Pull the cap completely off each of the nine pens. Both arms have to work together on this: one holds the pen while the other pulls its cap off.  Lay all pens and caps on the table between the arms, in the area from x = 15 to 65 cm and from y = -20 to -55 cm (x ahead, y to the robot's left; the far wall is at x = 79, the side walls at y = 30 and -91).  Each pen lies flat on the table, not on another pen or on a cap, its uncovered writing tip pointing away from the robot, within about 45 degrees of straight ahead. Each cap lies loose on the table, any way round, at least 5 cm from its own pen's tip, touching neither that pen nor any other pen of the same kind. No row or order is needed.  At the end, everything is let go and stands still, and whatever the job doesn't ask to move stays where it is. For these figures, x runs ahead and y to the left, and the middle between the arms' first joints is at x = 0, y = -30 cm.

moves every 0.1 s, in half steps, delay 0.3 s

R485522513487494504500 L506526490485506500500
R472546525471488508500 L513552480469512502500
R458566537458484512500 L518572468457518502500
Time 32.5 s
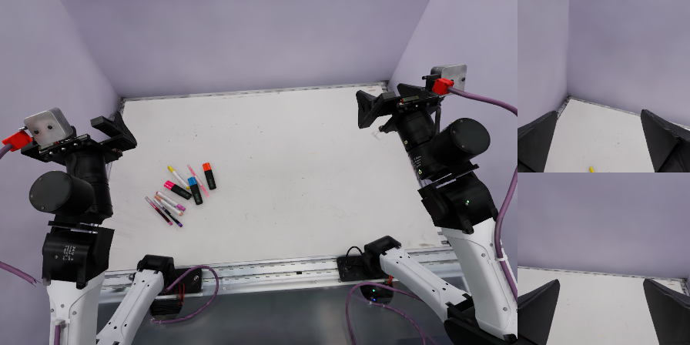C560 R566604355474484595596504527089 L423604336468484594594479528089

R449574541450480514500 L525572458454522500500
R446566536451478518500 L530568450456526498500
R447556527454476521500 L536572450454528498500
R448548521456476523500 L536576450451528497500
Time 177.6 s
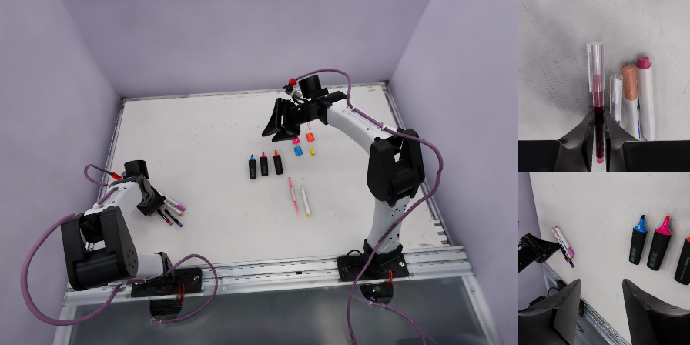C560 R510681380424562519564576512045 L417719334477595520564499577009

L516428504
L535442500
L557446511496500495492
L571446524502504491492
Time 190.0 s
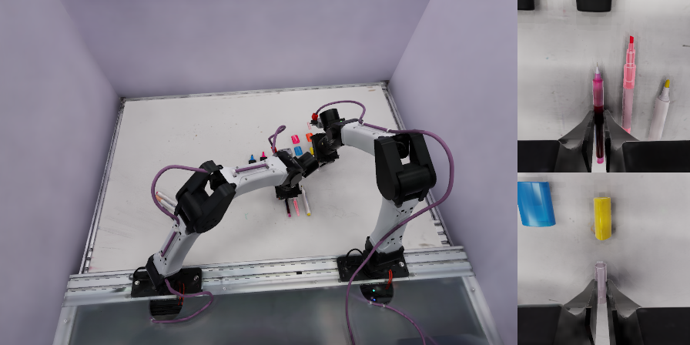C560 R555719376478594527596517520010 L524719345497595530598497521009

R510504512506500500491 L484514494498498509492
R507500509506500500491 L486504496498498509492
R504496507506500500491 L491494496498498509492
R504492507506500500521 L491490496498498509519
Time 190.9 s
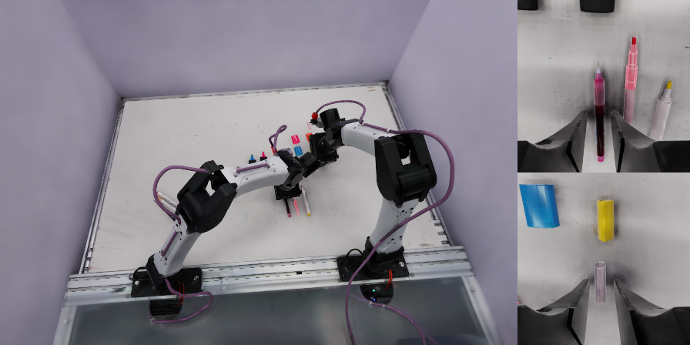C560 R554718376476593528596518521028 L523719344494595529598499522026

R495376518507502510516 L473402493501494502500
R481374520506502523516 L446410486501488502500
R464390512500502531511 L417424480501482502500
R447404502496502537500 L403426479502478499500
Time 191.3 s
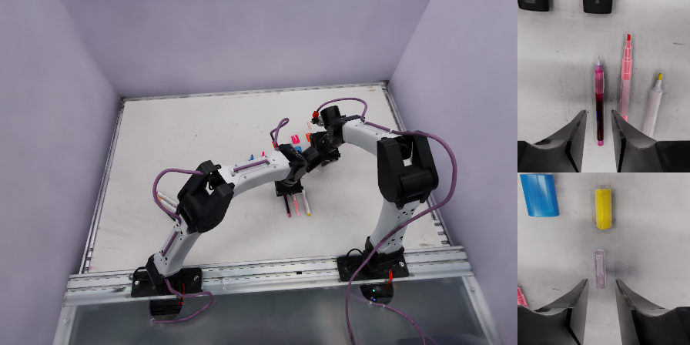C560 R555713375478594526597517520032 L524712345493596529597501522026

R436410501494502539500 L396436484502476499500
R428412503493504541500 L397446487503474497500
R423416505493504543500 L400460484503476497500
R414420505493502543500 L401466482503476497500
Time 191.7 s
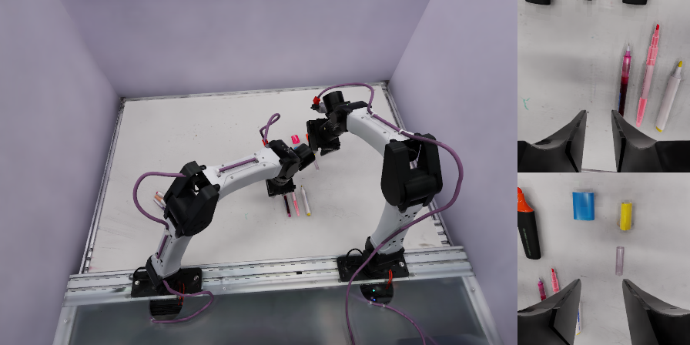C560 R550701378468591527594527520045 L515705341490596527596503528026

R407430503492500544500 L406466485505476496500
R405436502490500544500 L409466488507476496500
R405438504490500544500 L409470488507476496500
R405438508490500546500 L409474488505478496500
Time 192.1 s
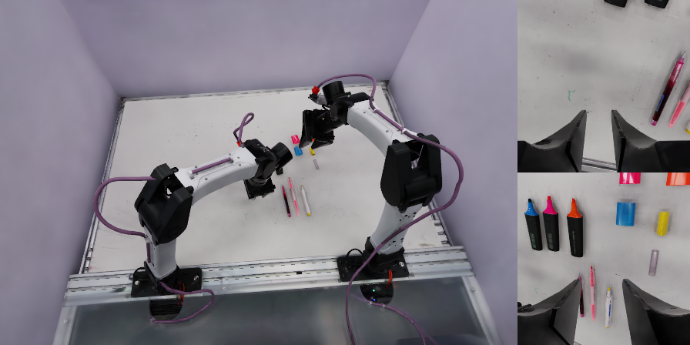C560 R540692379454585526589543518045 L499702338485596523592505539026

R400434515495500547500 L407478489505478496500
R397434518496500547500 L407480487505478496500
R395444517498500544500 L408484484506478498500
R394452515499500540500 L410486484506480498500
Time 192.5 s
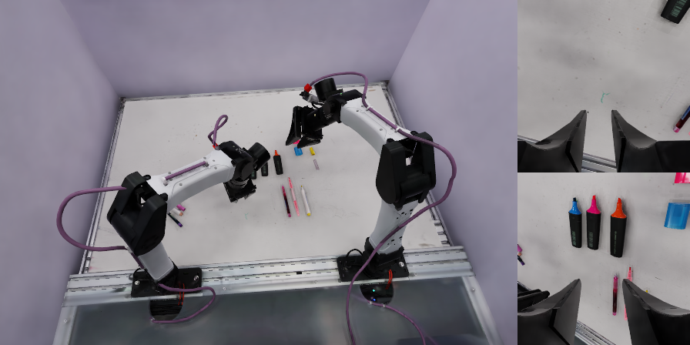C560 R528688378440578520580558514045 L485700336483596522587505549026

R421456516502500531500 L410488484506480498500
R450458516505500524500 L408492482506482498500
R474458520507500519500 L406494483504482501500
R485460519508500514500 L408494482504484501500
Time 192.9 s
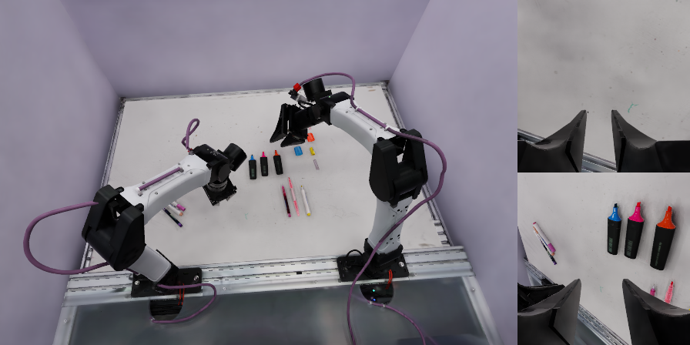C560 R515686378430569518571570510045 L471699334481596520580504559026

R488464516508500512500 L410498482504486501500
R490466515507500510500 L409502480504488501500
R490466515507500510500 L411506479504488501500
R491466513507498510500 L414508481504488501500
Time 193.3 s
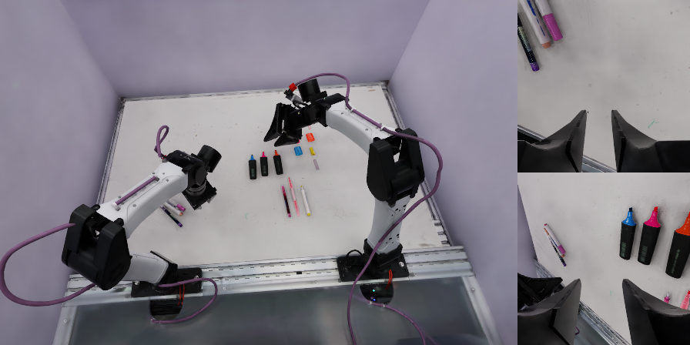C560 R511685379427566518568573510045 L457700332478596519572503569026

R491466513507498510500 L444504487
R491466513507498510500 L451508489
R491466513507498510500 L459510493
R491466513507498510500 L456512490502504499500
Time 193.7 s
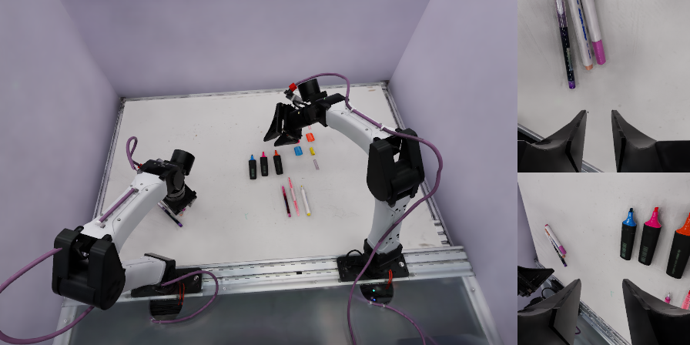C560 R511685379427566518568573509045 L442702329475595517563502577026

R491468513507498510500 L467506493
R492468515507500510500 L481508497503508497500
R496474514507500509500 L485512498503508497500
R497480511504500505500 L487514497503508497500
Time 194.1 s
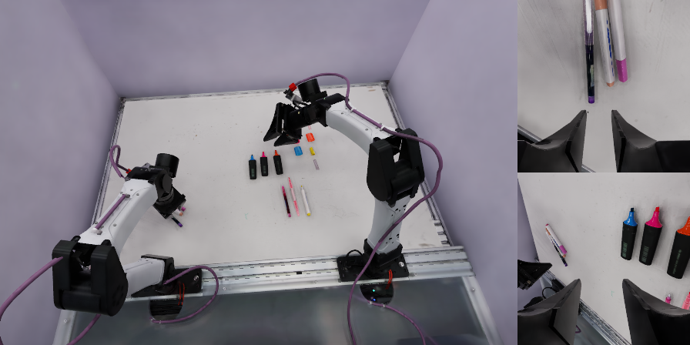C560 R511685379426565518567573510045 L435704327474595516561503579026

R498482509504500505500 L487512497503506497500
R498482509 L490508501506506498500
R500486506 L490508501506506498500
R500488506 L492508500506504498500
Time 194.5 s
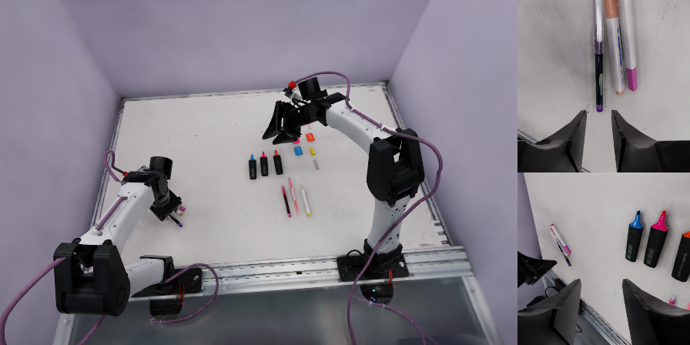C560 R510683379425563518566575511045 L432707326475595516562504578026

R500488506 L492506500503504497500
R500488506 L494502502503504497500
R500488506 L499498502503504497500
R500488508 L500498500503504497500
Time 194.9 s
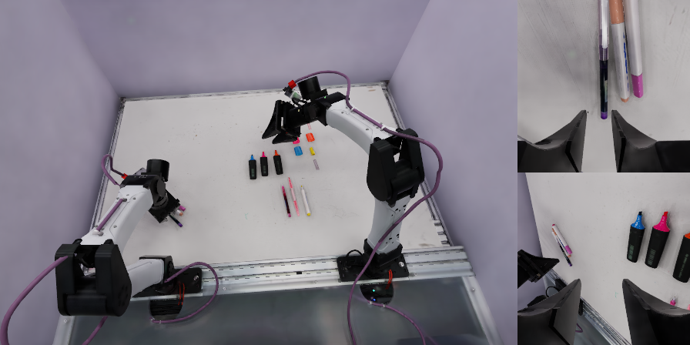C560 R510683379424563518565575511045 L430709326475595516563503578026

R500488506 L502498499
R500490506
R499490504 L501498498
R499490504 L501498498
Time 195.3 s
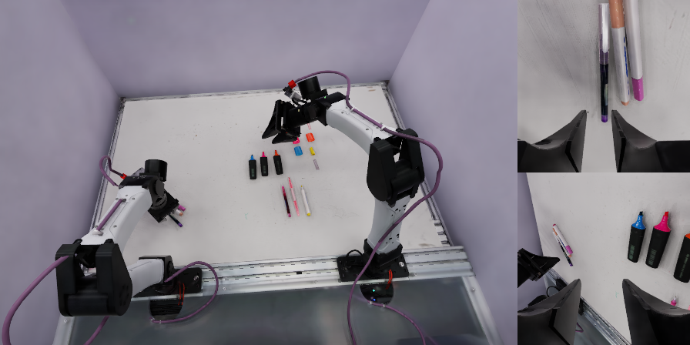C560 R510683379424563518565575511045 L429709326475595517563503578026

R499490504 L501498498
R499492504 L501496498
R499490504 L501496498
R499492504 L502496499
R499490504 L502496499
R499492504
R499492504
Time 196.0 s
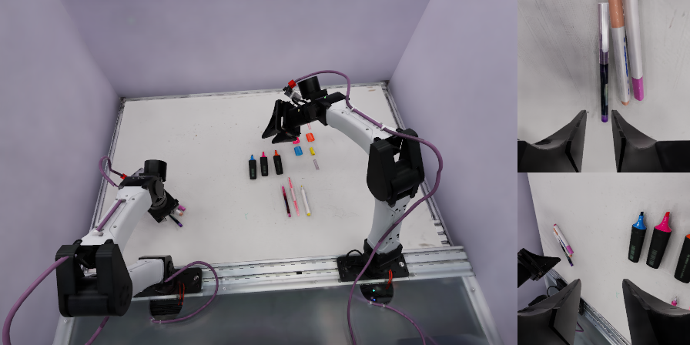C560 R510682379424562518565575511045 L429709326475595517563502578026

R499490504
R501490504
R501492504
R501492504
R499492504
R499492504
R499492504 L499502496
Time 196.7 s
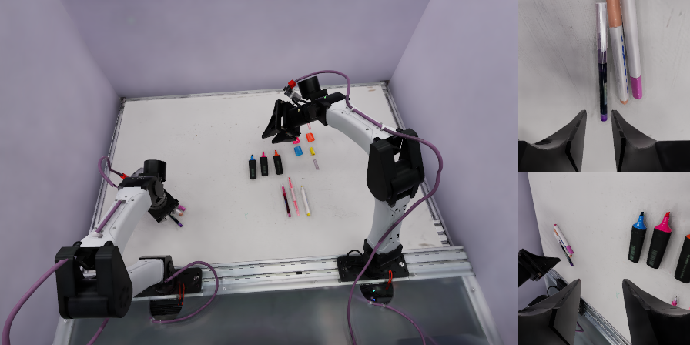C560 R510682379424562518565575511045 L430709327476595518564501577026

R499492504
R499492504
R499492504
R501494502
hold
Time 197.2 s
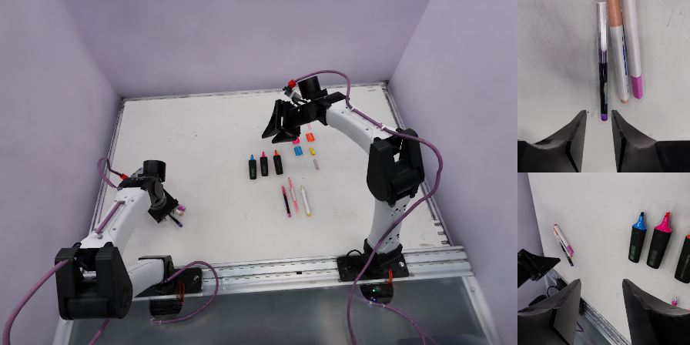C560 R510682380424562518565576512045 L430709326476595518564501577026

hold
hold
L499520498
L499536496500498500500
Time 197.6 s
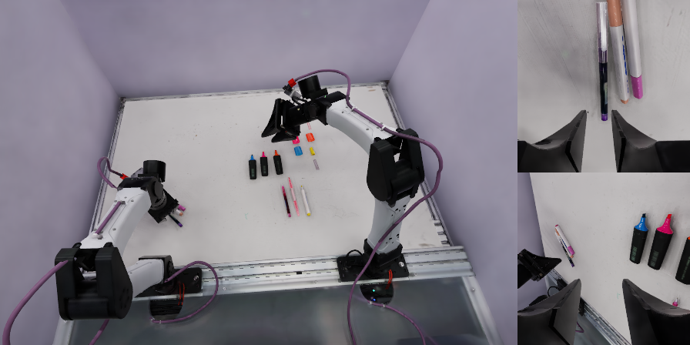C560 R509681380424562519564576512045 L430709326476595519564501577026

L499536498
L500534506
L500530515
L500532515
L499530513
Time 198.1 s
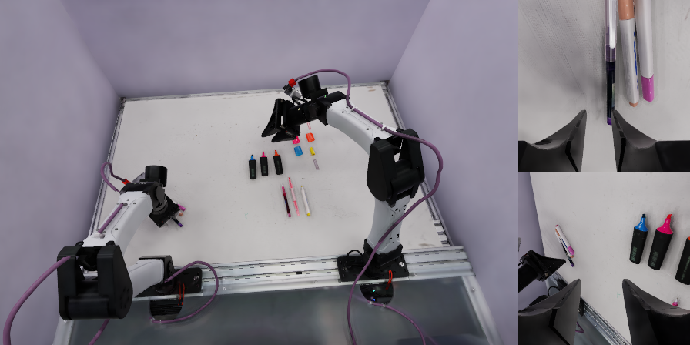C560 R509681380424562519564576512045 L430713324476596517564502577026

L500524515
L499524511
L499528504
L497524505
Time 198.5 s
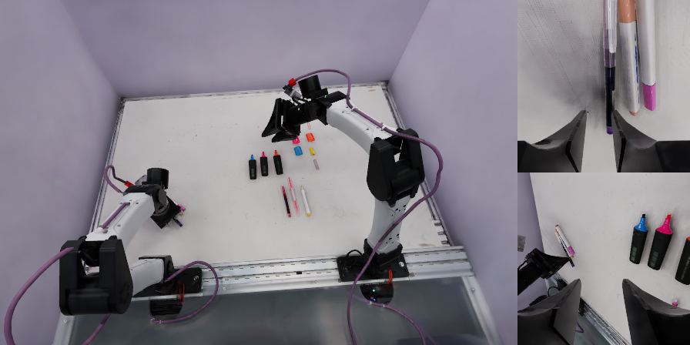C560 R509681380424562519564576512045 L430717325477596518564501577026

L498524509
L498524509
L498524509
L498522509
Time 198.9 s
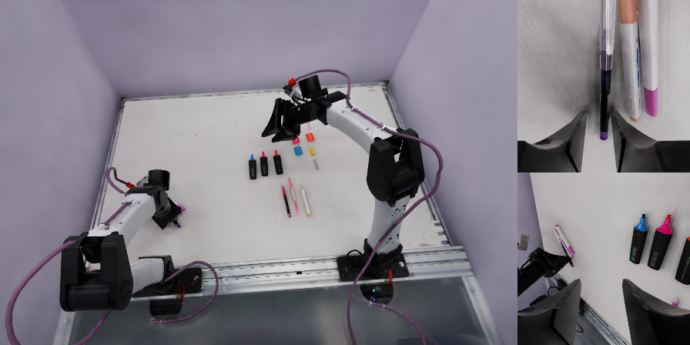C560 R509681380424562519564576512045 L430719324477596518564501577026

L498522509
L498522509
L498522507
L498522507
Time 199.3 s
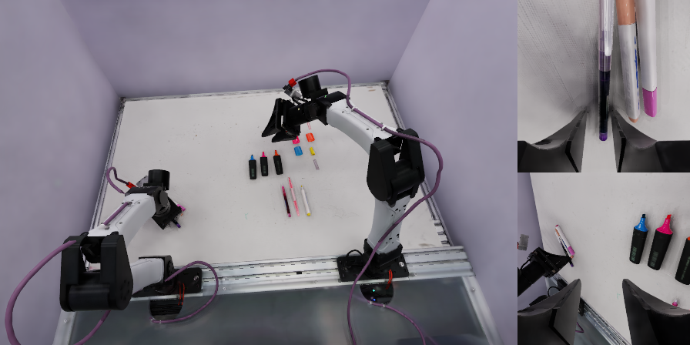C560 R509681380424562519564576512045 L430719325477596518564501577026

L498522507
L497522505
L497522505
L499522504
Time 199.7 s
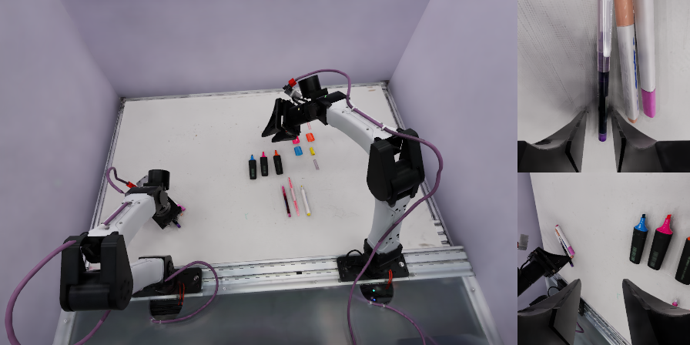C560 R509681380424562519564576512045 L430719325477595519564501577026

L499522502
L499522502499496502474
L499522502499496502474
L495520497497496503484
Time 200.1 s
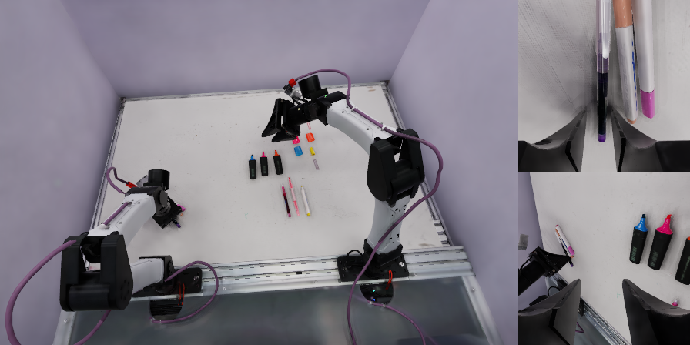C560 R509681380424562519564576512045 L430719325477595519564500576026

R500500500 L500500500500500500504
L500500500
L499498498
hold
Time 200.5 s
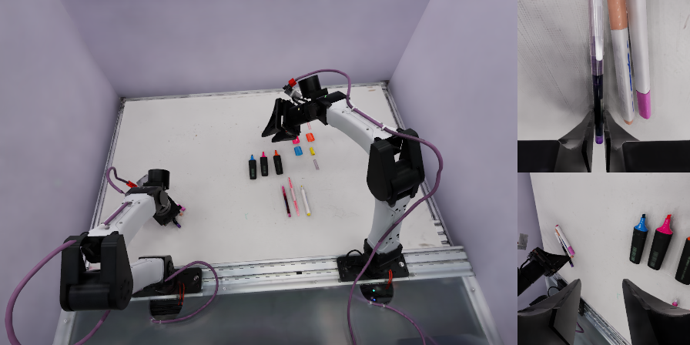C560 R509681380424562519564576512045 L430719326477595521565499576009

hold
hold
hold
hold
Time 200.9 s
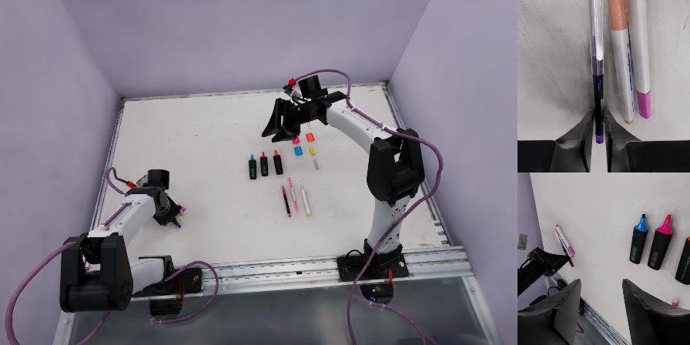C560 R509681380424562519564576512045 L430719326477595521565498576011

L502502499
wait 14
L498500501500500500489
L498500501500500500489
L500500500500500500492
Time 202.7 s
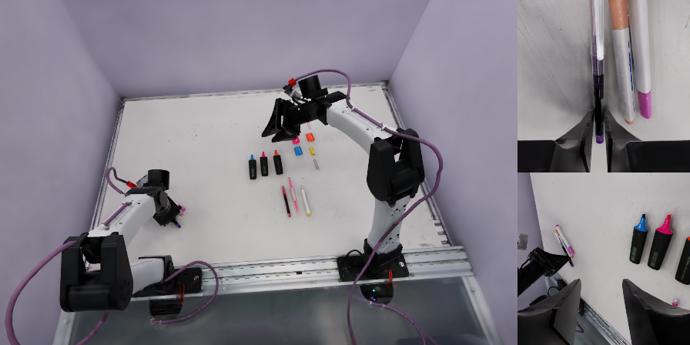C560 R509681380424562519564576512045 L430719326477595521565499576011

L500500500500500500492
L500500500500500500492
L500482500
L500466500
L500436500
L500406506
L500416515506500500492
